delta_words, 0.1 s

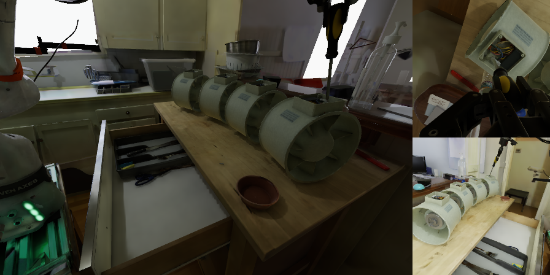R 243 -66 386, 28 95 9, -73 15 67, 25. Camera 321, 1 45 89, 100 -3 0

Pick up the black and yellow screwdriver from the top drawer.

R left 1 away 1 tipaway 0 close 25
